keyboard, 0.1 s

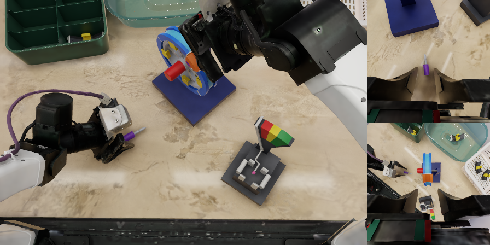R 46 559 323, -44 75 49, 74 0 67, 60. L -139 825 261, 77 53 35, 41 0 -91, 47. Camera 848, -1 94 33, 100 1 0

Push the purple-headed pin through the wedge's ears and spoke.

L> f2 s1
